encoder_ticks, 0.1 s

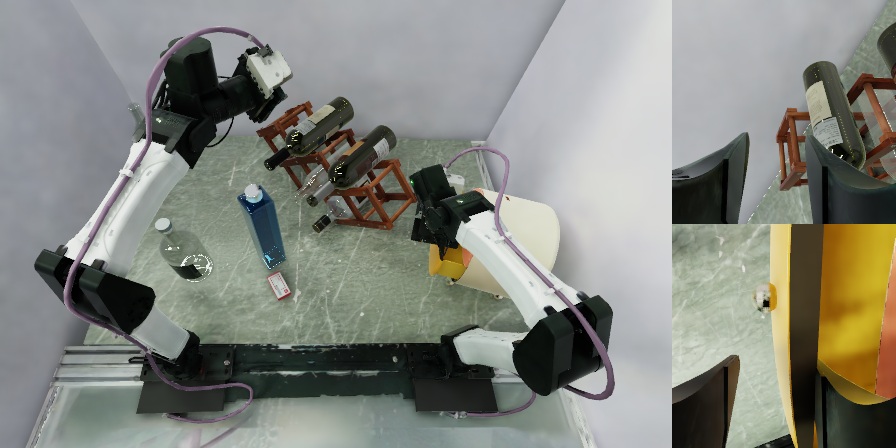R joints 20 74 61 -56 26 30, 261 -270 157, 46 -29 -84, -30 -94 16, 48. L joints -21 93 104 -20 23 39, 447 90 432, 71 -69 -14, -63 -54 -57, 40. Camera -126 -3 854, 52 -4 -85, -1 -100 4
2279,2891,2745,1416,2343,2386,48,1808,3109,3228,1825,2311,2487,40

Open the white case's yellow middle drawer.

2333,2941,2797,1402,2367,2454,48,1808,3109,3228,1825,2311,2487,40
